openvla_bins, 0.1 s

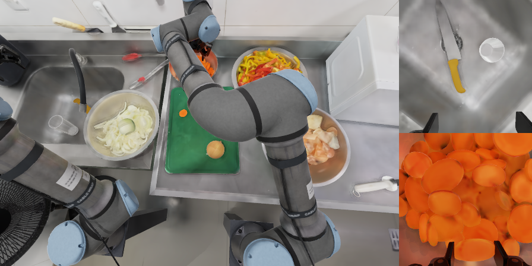R -6 -368 916, 5 32 95, -94 -30 15, 48. L -762 -242 775, 6 33 94, -79 59 -16, 88. Camera 1020, -5 -33 -94

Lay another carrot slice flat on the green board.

131 136 108 128 129 131 25 128 128 128 128 128 128 255
